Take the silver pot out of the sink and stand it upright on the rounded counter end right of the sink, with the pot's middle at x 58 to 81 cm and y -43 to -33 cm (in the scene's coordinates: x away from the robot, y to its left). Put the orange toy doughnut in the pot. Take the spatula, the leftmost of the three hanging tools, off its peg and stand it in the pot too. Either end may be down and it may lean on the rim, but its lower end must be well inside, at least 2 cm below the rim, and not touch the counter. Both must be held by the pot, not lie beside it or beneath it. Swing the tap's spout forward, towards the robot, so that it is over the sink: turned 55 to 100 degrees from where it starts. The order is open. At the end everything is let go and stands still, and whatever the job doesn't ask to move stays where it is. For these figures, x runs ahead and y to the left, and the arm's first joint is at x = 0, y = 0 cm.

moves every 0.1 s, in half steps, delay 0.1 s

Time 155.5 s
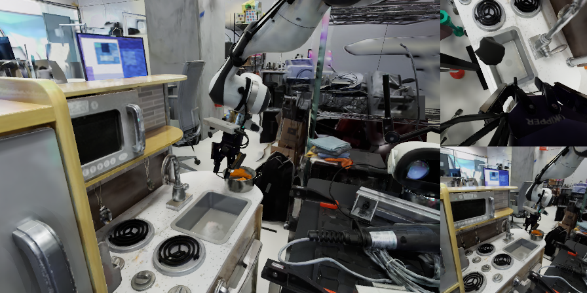C519 R499596441467591475432496573048e563463373

R426474419479524534500e481474468
R425472421480526536500e481474468
R426468425480528536500e482472466
R429464430482530537500e482472466
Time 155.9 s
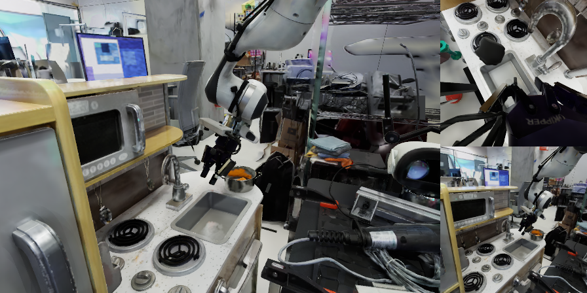C519 R488595429450582473445494583048e559461368

R432460435482532537500e482472464
R436458442485534535500e484472465
R443458450487534536500e485472463
R447458458489536534500e487472464
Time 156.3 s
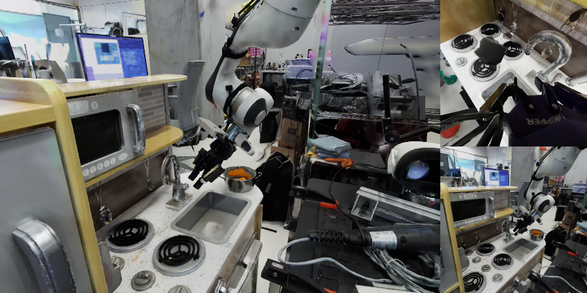C519 R476591418432569478465495593048e556457362

R453458465492536533500e489472464
R459458473492538531500e490474466
R466458481495538530500e490474466
R474458489497538528500e492474467
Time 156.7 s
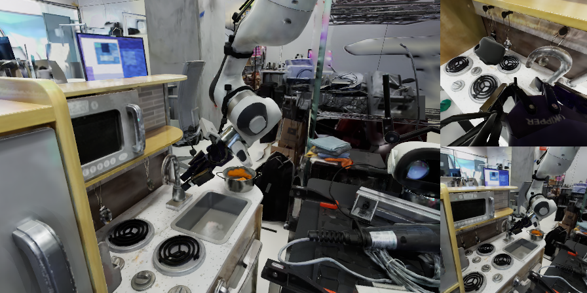C519 R470587412420559490485497599048e553454357

R481460495497538526500e492476467
R486462498500536523500e493478469
R491464502501536521500e495478470
R495466505503534519500e497480472
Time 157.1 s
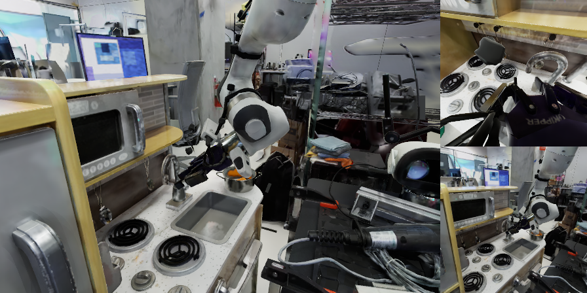C519 R469585411415552503503499600048e552452353

R498468508504532517500e496482474
R499470510504530516500e498484477
R501472513504526516500e499486481
R503474513507522514500e498488483
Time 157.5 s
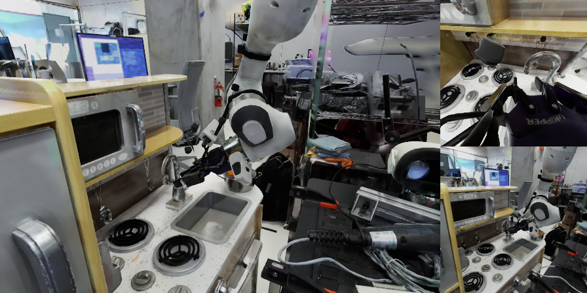C519 R469583410414548516519501598048e551449349

R502476515507520512500e499490487
R500478515508516510500e501492490
R497478514508510508500e500494494
R492478515508506508500e501496496
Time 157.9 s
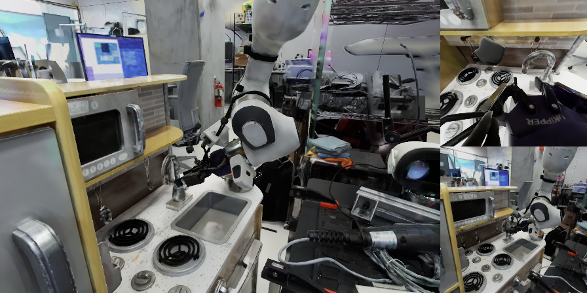C519 R471582410414546524528502596048e551448347

R492480516506504508500
R490482516506504508500
R490482516507504506500
R491486512507502506500
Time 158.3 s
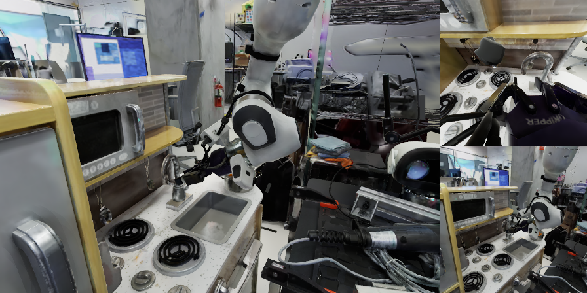C519 R471581411414544526529502596048e551448346

R494492507
R497496503
hold
hold
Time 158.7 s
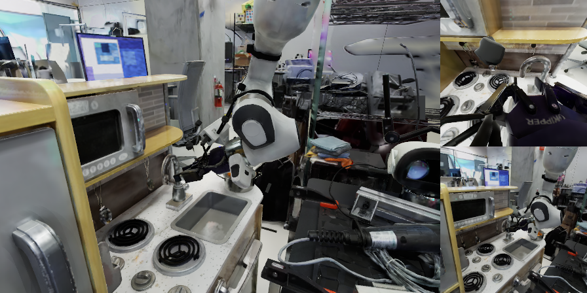C519 R470579412413542527530500595048e551448346

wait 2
R482512506
R465520510
R464520511
R455528513
R454536517
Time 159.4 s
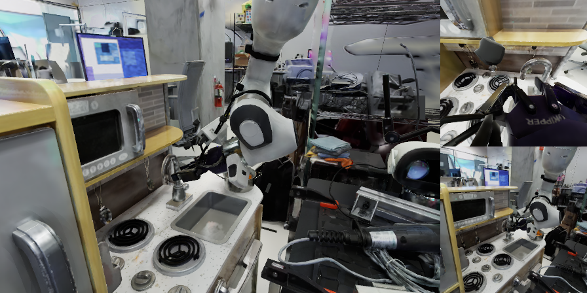C519 R468579412413541527530499596048e550449346

R454538517e486546523
R463538515497502495500e492540525
R465536516495504495500
R470532519497504495500
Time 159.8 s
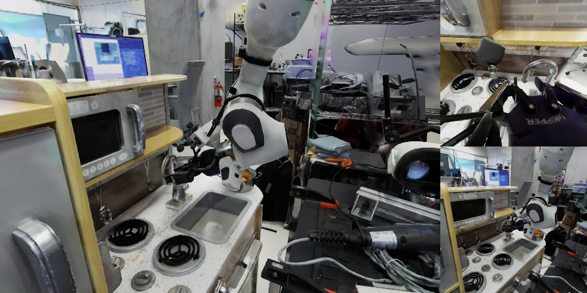C519 R463581413412540527529499596048e549452347

R472530520
R472530520
R473530518e498534531
R473530518e502534533
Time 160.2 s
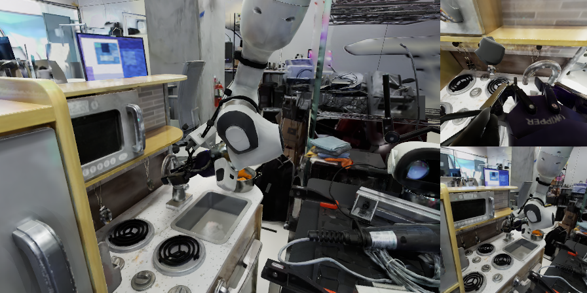C519 R460582414413541527529499596048e548454348

R477528519
R483524518
R488522515
R489522512
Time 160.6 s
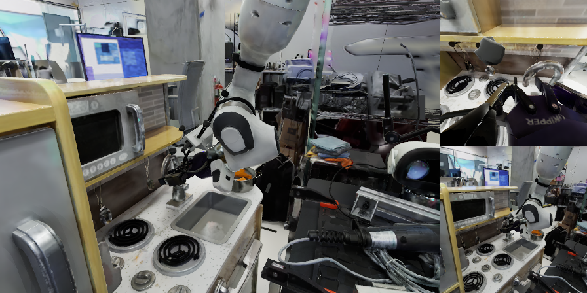C519 R458583415413541527530499595048e548456350

R489520510
R490520508
R492516508
R494512507
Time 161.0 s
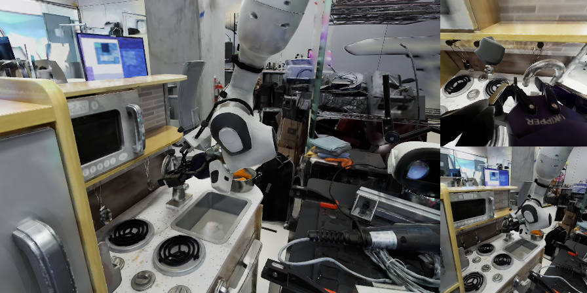C519 R457585415414542528531500595048e548457351

R497508505
hold
hold
R499498496
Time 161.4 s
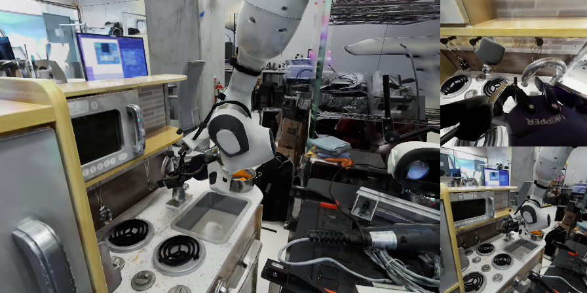C519 R457586417414542528531500595048e548459352

R501496496
R501498496
R501498496
R503496497
R503496497
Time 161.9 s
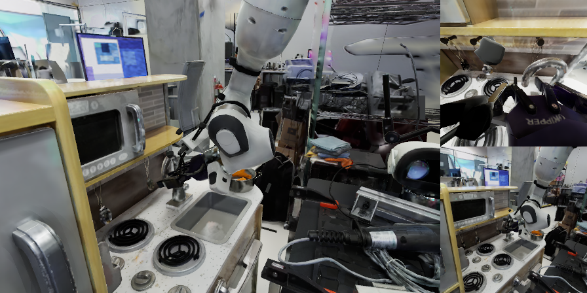C519 R457586416414542528530499595048e548459352

R502496499
R502496499
R502496499500500500460
R502496499500500502460
R502496499500500502460
R502496499500500502465
